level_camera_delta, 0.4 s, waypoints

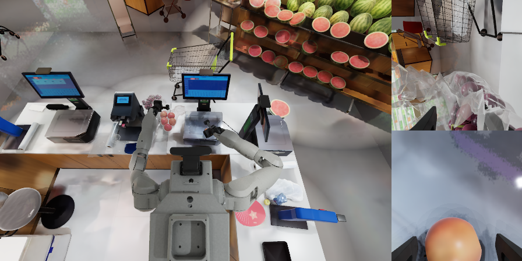R 94 1294 703, -34 81 48, 82 1 57, 69. L -329 1213 960, 13 49 86, -5 87 -49, 39. Camera 1471, -1 88 48, 100 1 0

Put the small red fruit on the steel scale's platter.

R546449457499501499501 L459568539501493499494
